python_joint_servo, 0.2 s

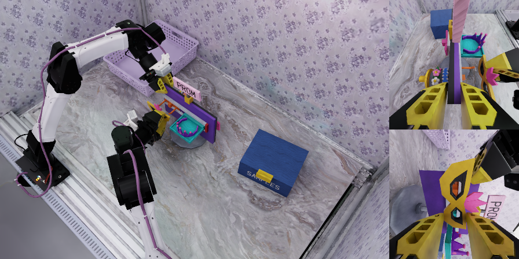R joints 62 126 61 64 60 -93, 359 61 132, 100 3 -1, 1 4 100, 37. L joints -9 129 122 -75 50 77, 441 116 174, 0 -77 -64, -100 -1 2, 18. Camera -68 -481 1057, 42 38 -82, 67 -74 -1
right.servo_j([1.087, 2.196, 1.072, 1.120, 1.055, -1.618])
right.gripper.move(0.037)
left.servo_j([-0.159, 2.243, 2.135, -1.310, 0.874, 1.352])
left.gripper.move(0.018)

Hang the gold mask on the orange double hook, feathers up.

right.servo_j([1.079, 2.232, 1.072, 1.196, 1.049, -1.610])
right.gripper.move(0.032)
